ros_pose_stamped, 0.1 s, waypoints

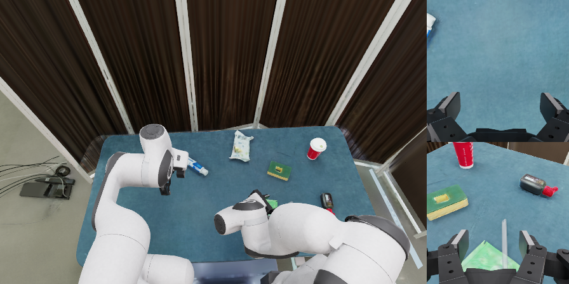R 313 -172 151, 47 -67 -57, -81 -58 1, 55. L 325 247 297, -2 -1 -100, -100 1 2, 85. Camera -95 50 1224, 55 3 -83, 4 -100 -1
right_pose: {position: {x: 0.3127, y: -0.1722, z: 0.1513}, orientation: {x: 0.790, y: -0.403, z: 0.409, w: 0.217}}
right_gripper: {position: 0.0548}
left_pose: {position: {x: 0.3254, y: 0.2471, z: 0.2971}, orientation: {x: 0.703, y: -0.712, z: -0.006, w: 0.010}}
left_gripper: {position: 0.0850}

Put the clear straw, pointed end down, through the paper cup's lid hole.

right_pose: {position: {x: 0.2913, y: -0.1573, z: 0.1250}, orientation: {x: 0.772, y: -0.421, z: 0.417, w: 0.229}}
right_gripper: {position: 0.0554}
